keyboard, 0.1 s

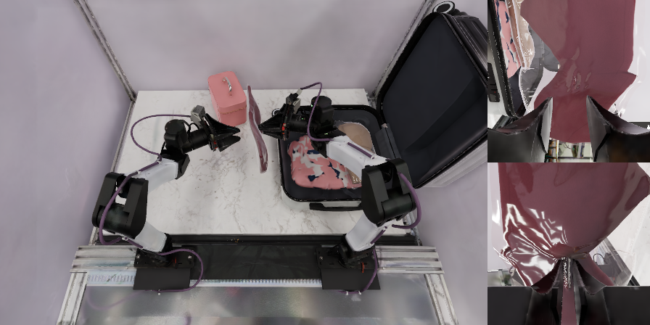R 40 691 525, -95 10 28, 11 99 2, 11. L -44 703 510, 90 1 44, 0 -100 2, 38. Camera 960, -2 87 50, 100 2 0

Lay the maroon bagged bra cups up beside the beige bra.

R> d16 f1 w2 i1 l5 x11 L> a15 s4
